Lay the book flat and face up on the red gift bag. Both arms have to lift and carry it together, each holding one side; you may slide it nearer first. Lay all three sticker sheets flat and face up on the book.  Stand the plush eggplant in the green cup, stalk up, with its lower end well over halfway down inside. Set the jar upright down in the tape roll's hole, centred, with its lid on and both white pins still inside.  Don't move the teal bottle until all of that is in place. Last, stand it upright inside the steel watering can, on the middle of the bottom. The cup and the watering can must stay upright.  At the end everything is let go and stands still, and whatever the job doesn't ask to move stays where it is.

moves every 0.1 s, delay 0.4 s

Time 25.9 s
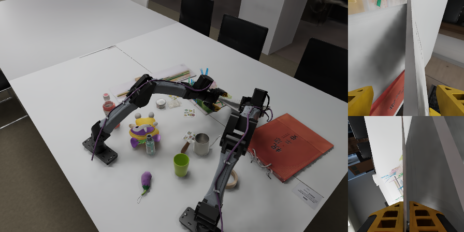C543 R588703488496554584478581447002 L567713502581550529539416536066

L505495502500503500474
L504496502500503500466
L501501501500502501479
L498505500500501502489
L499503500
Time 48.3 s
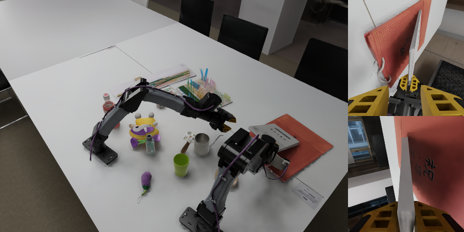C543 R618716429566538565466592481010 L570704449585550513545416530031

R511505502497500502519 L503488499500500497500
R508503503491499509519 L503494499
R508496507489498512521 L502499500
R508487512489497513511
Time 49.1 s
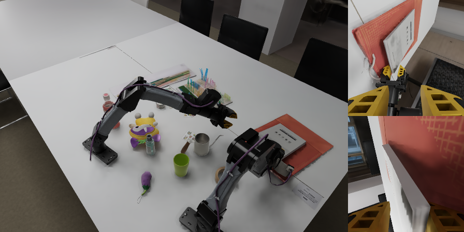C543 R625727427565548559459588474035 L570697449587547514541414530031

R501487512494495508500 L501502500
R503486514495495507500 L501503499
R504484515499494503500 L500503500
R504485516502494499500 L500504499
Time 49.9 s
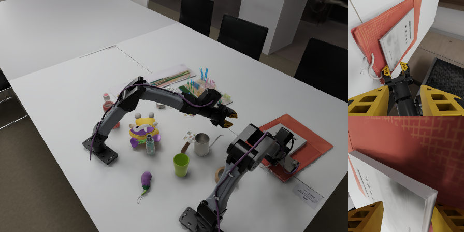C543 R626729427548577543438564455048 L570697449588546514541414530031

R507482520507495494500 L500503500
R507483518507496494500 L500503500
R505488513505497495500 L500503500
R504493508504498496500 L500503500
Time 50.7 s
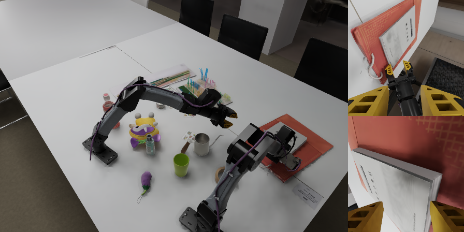C543 R627727429547576545440565454048 L570697449588546514541414530031

L500503500
R496496497 L490495507505501500506
R493491494 L479487515510503500506
R489487491 L470479521514504499500
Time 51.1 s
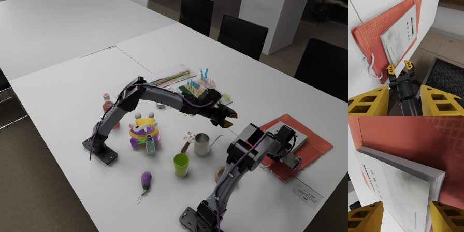C543 R628725430548574547442568455048 L570697449588546514541414530031

R484483492 L465467527519506497507
R478478492500499500500 L464458533521506495507
R476479492 L469462530520507495500
R470484499499496501500 L470478528520507499507
R465490506498494503500 L469493526521508502507
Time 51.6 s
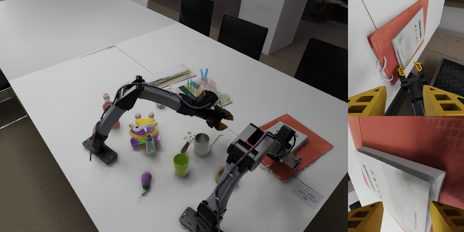C543 R628725430549573548442568455048 L564700450585550514546415524038

R464496506497494504500 L471501522518508504500
R463493507497494503500 L469502524519509505508
R463489505497494503500 L469497525519509504508
R466488502497495503500 L470494523518509503500
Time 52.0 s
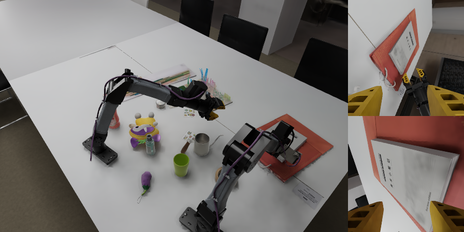C543 R624717433550569552446572456048 L554693461586547520546412507048

R467485501497495502500 L469494524518509503507
R468482500497495502500 L468496525519509504507
R470482499498496502500 L469498523518509504500
R470478499498495501500 L468498524518509505508
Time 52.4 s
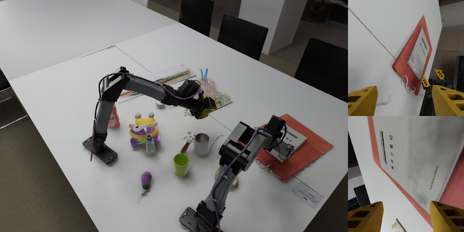C543 R616714440546568557451573453048 L544698469582552523555417491057

R470474499498495501500 L468498525518510506508
R472475498498496501500 L469498523517510505500
R482482487496499503500 L467500524517509506508
R493491475495503504500 L465504524517510508508
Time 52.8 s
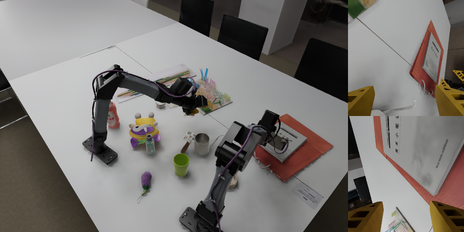C543 R610710444544567560454574451048 L536700476580554527560423478063

R500499467493505505500 L466504523517510508500
R505506463493507505500 L465504524516510509508
R510512459493508505500 L464506523516510509508
R510516458493509505500 L463507523515510510505
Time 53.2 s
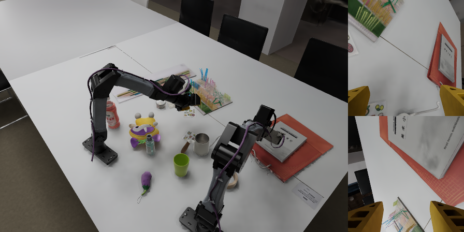C543 R603704446541566564458575450048 L525703486576557531565433463076

R509519457493509506500 L462510522514510511507
R508519458493509505500 L463510522513510512507
R509517459494509505500 L462512521512510513500
R504514467495507504500 L472509512509509510500
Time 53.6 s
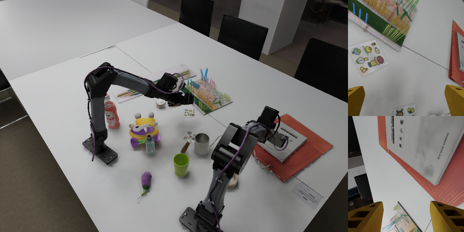C543 R608704441543567560454574450048 L514705495572560536569446451086

R505512467496507504500 L470510511508509510500
R507512466497507503500 L468512512508509511500
R511514462497509503500 L461514517508509513500
R506510469497507503500 L469510512506508510500
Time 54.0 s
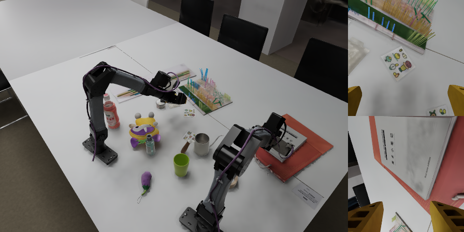C543 R612708434545570555449571451048 L506708504568562540571459443093

R500506478498504502500 L469509510506509510500
R494505486498502502500 L467510511506510511500
R493505486498502502500 L463512514506509512500
R493505486497502502500 L468509510504508510500
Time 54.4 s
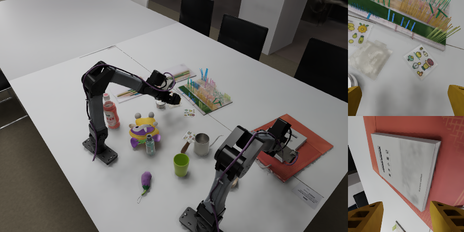C543 R618711427548572551444569454048 L496712512562566543573473437093

R493505486497502502500 L474509505503508509500
R494503487498502502500 L478509502502509508500
R496499491 L478509502501508507500
R498499493 L479509502501507507500
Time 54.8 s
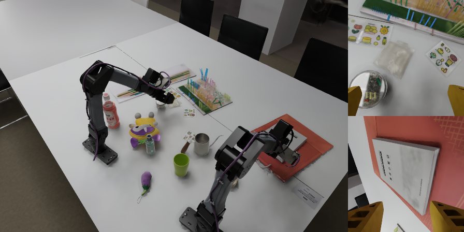C543 R619712425548572550444570455048 L487713519557568546572484433093

R498501496 L482509499500506506500
R498504496498501502500 L485510497499506505500
R498504497 L486510496498505505500
R499503498 L486510496498505505500
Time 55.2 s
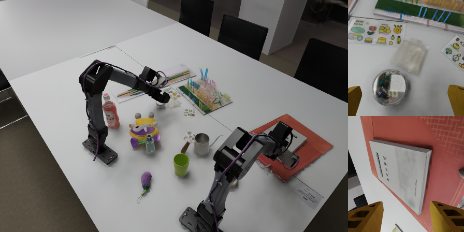C543 R618712423548572550443569455048 L482714523555569547570492429093

R500502499 L486511496497505505500
L486511497497505504500
L489510495497504503500
L492509493496504502500
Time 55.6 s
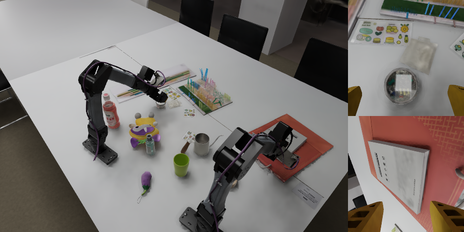C543 R617712422548573549442568455048 L479714525553570548569497428093

L494510491496504502500
L495509491496503502500
L495509492496503502500
L494509492495503502500
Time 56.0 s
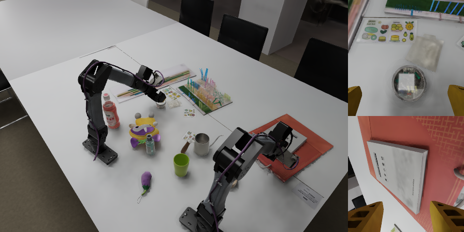C543 R617712422547573549442568455048 L476714526552570549568500427093

L495509492496503501500
L495508493496502501500
L496507494497502501500
L496506494497501501500
